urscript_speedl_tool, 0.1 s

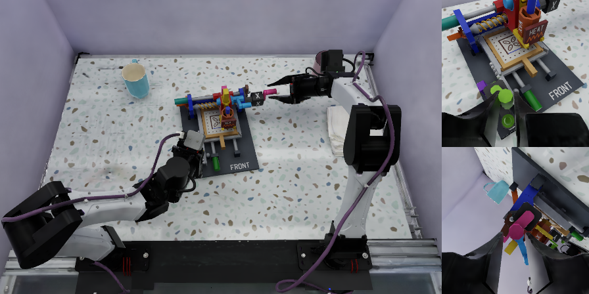R 163 819 650, -73 57 37, 12 65 -75, 33. L -64 835 445, 33 26 91, 94 1 -35, 18. Camera 949, 0 88 48, 100 0 0

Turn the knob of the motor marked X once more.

speedl(in_tool([0.000, 0.000, 0.000, 0.00, 0.00, 0.00]), a=5) # right
rq_move(155) # right
speedl(in_tool([-0.025, -0.013, -0.008, 0.01, -0.02, 0.07]), a=5) # left
rq_move(255) # left
